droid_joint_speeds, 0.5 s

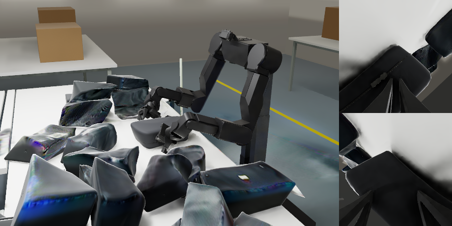R joints -22 9 3 -90 -111 -72 36, 483 -107 71, 43 75 -51, -78 2 -62, 68. L joints 23 -7 -6 88 112 72 -34, 483 70 65, 38 -76 -52, 79 -2 61, 10. Camera 1003 1617 790, -33 -88 -34, -94 35 0

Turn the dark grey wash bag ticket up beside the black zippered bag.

[0.00, 0.00, 0.00, 0.01, 0.01, 0.00, 0.01, 0.32, 0.00, 0.00, 0.00, -0.01, 0.00, 0.00, 0.00, 0.90]
